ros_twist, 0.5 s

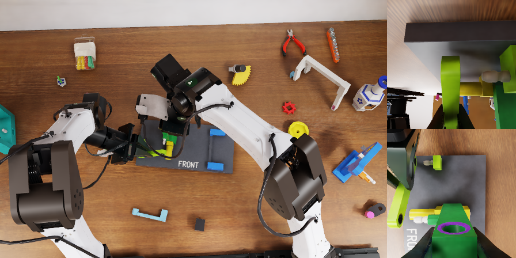R 351 83 125, 5 33 -94, 99 -14 0, 28. L 297 139 59, -12 -74 -67, 99 -17 0, 9. Camera 33 35 906, 36 -2 -93, -4 -100 1

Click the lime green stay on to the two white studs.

right_twist: {linear: {x: 0.000, y: 0.000, z: 0.000}, angular: {x: 0.00, y: 0.00, z: 0.00}}
right_gripper: {position: 0.014}
left_twist: {linear: {x: 0.000, y: -0.001, z: -0.001}, angular: {x: -0.01, y: 0.01, z: -0.01}}
left_gripper: {position: 0.000}
